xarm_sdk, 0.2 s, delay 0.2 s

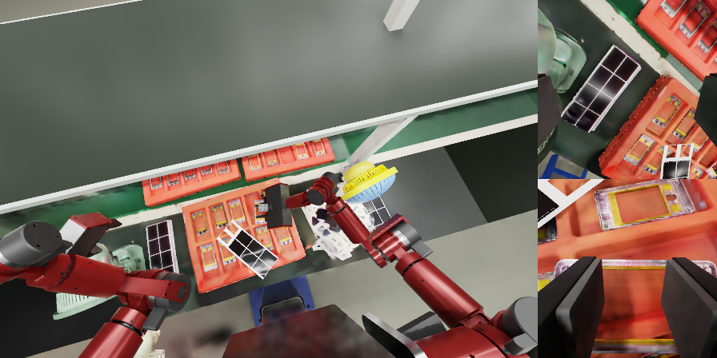R 411 -9 93, 12 62 -77, 98 -19 0, 32. L 419 430 299, 27 1 -96, 64 -75 17, 78. Camera 275 -8 904, 30 -8 -95, -25 -97 0
right.set_servo_cartesian([411.0, -8.9, 92.6, -180.0, -39.4, 78.9])
right.set_gripper_position(345)
left.set_servo_cartesian([419.2, 430.1, 299.4, 170.1, -12.3, 42.3])
left.set_gripper_position(848)

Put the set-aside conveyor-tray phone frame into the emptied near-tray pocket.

right.set_servo_cartesian([417.3, -3.0, 92.3, -180.0, -39.4, 83.2])
right.set_gripper_position(419)
